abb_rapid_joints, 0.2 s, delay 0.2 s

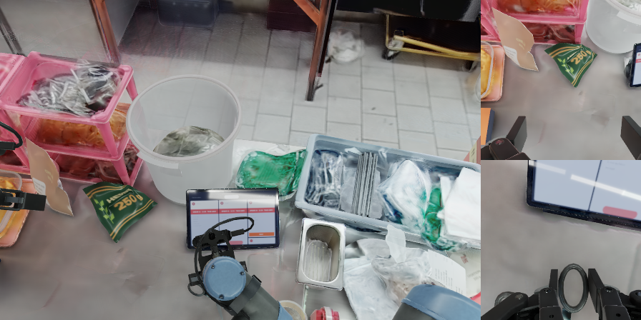R joints -30 -103 -132 -16 76 33, 427 27 61, 39 16 -91, 38 -92 0, 30. L joints -45 -54 -111 -85 71 39, 372 368 413, 46 -1 -89, 3 -100 2, 88. Camera 16 -93 1121, 58 8 -81, 14 -99 0
T_ROB_R: MoveAbsJ [-30.5,-102.6,-131.6,-15.6,75.5,33.4], vmax, fine, tool0;
T_ROB_R: g_MoveTo 30.2;
T_ROB_L: MoveAbsJ [-44.7,-54.1,-110.8,-85.5,70.7,39.3], vmax, fine, tool0;
T_ROB_L: g_MoveTo 87.6;

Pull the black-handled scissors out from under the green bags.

T_ROB_R: MoveAbsJ [-29.6,-104.6,-132.3,-13.4,75.2,34.3], vmax, fine, tool0;
T_ROB_R: g_MoveTo 11.7;
